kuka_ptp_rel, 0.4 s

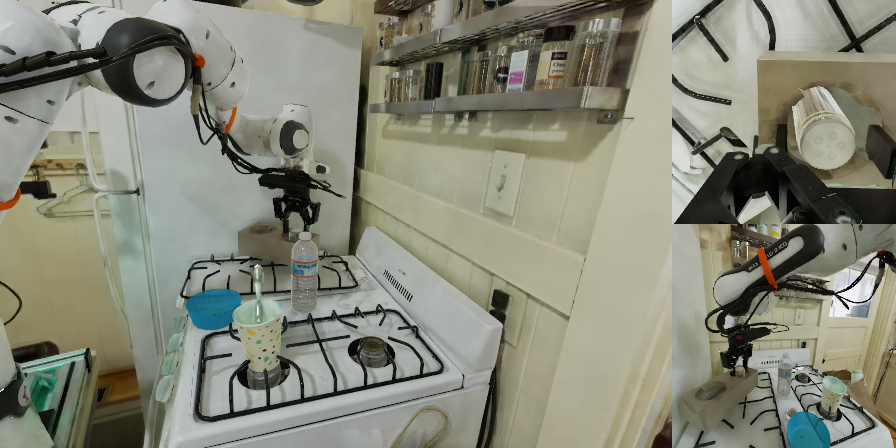R joints 6 32 29 -92 -16 120 -2, 595 338 161, -1 -1 -100, -65 76 0, 61. Camera 254 -528 482, 46 84 -30, 88 -46 5

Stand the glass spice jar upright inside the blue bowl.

PTP_REL {A1 -0.07, A2 -0.09, A3 0.01, A4 -0.12, A5 0.04, A6 -0.01, A7 -0.06}
GRIP(60.0)
